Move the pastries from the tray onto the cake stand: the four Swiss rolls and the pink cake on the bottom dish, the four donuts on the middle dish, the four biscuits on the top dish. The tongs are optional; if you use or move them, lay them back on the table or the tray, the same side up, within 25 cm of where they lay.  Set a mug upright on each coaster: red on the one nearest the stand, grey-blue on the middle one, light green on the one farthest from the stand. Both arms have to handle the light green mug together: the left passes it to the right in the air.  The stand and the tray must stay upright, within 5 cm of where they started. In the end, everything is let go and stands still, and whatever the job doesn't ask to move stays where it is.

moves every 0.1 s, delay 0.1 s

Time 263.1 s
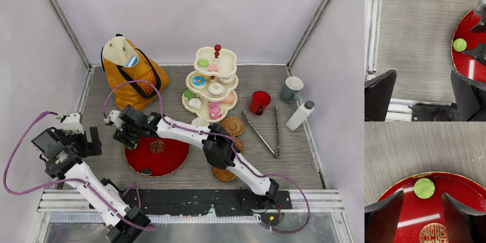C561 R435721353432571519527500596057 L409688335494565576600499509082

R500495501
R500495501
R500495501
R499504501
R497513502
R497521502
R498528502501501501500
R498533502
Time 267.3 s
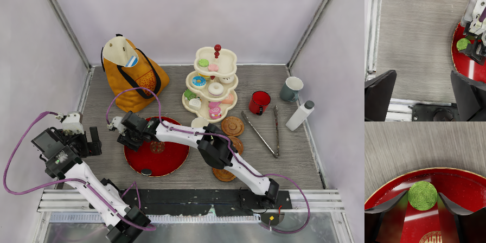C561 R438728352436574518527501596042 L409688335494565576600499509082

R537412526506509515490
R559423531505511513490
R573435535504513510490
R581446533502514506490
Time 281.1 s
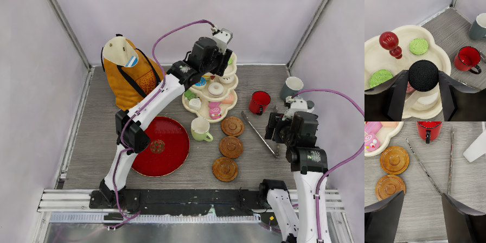C561 R583684347507556582600500491057 L537661409559533574578499438045

L505490504504503497490
L505490504504503497490
L504491504504503497490
L503493504503503498490
L502496503502502499490
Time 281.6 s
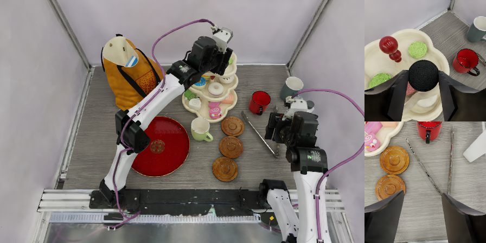C561 R583684347507556582600500491057 L538658409561530573577499436045

L501499502
hold
L501502499
hold
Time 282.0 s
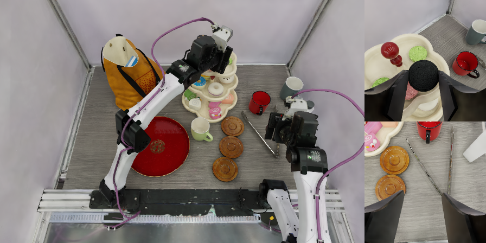C561 R583684347507556582600500491057 L538658410562529573576499435045

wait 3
L500502499
L499502499
L499502499
L503509503
L506515506500499500490
L509521510
L510524512
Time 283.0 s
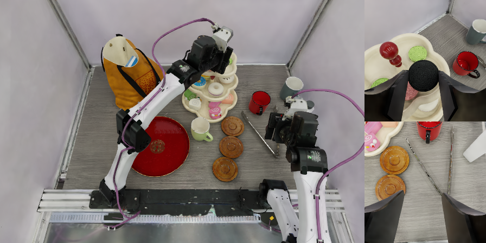C561 R583684347507556582600500491057 L539660411562529573576499435045

L510525513
L510525512
L508523510
L506521508
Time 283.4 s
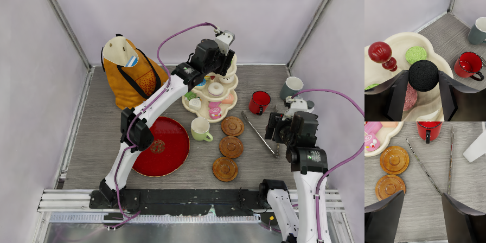C561 R583684347507556582600500491057 L542666414562529573576499435045

L504514505
L503509503
L502504503
L501504502
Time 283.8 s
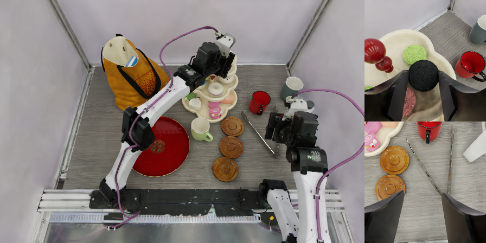C561 R583684347507556582600500491057 L543669415562529573576499435045

L501505502
L501506501
L500506501
L500505501
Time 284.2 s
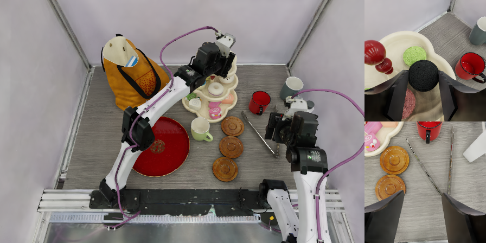C561 R583684347507556582600500491057 L543670415562528573576499435045

hold
L500497500
L500497500
L499498500
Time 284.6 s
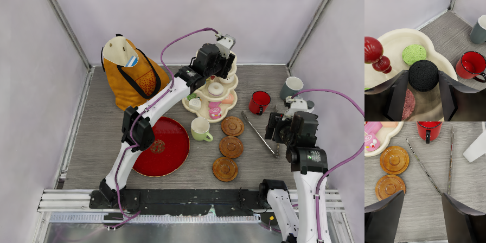C561 R583684347507556582600500491057 L543671415562529573576499435045

L499498500
L499498500
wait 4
R500500500500500500479 L499498500500500500516
R500499500500500500479 L500498499500500500516
R503501511500502500485 L500499499499500500515
